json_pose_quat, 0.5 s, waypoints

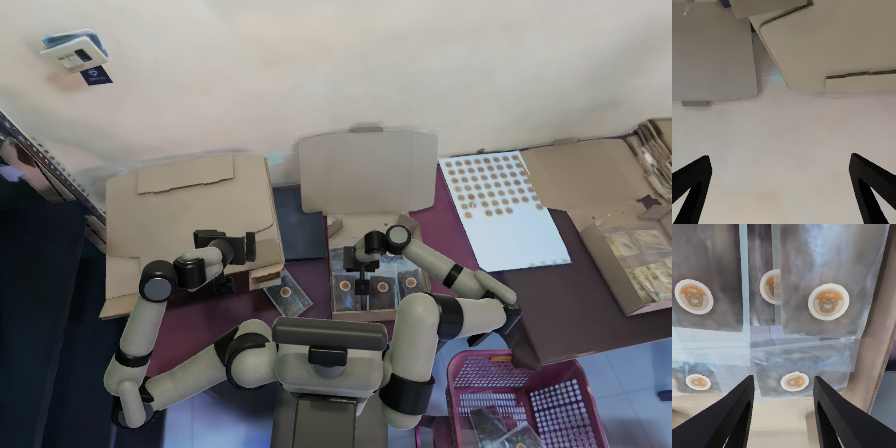R 344 -58 141, 10 3 -99, -7 100 2, 38. L 281 252 415, 79 -3 -61, 0 100 -4, 89. Camera -181 -17 1263, 51 3 -86, 7 -100 1
{"right": {"position": [0.344, -0.058, 0.141], "rotation": [0.049, -0.033, 0.998, 0.013], "gripper": 0.038}, "left": {"position": [0.281, 0.252, 0.415], "rotation": [0.442, -0.007, 0.897, -0.019], "gripper": 0.089}}

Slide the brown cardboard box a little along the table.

{"right": {"position": [0.374, 0.032, 0.118], "rotation": [0.082, -0.061, 0.995, 0.005]}, "left": {"gripper": 0.090}}
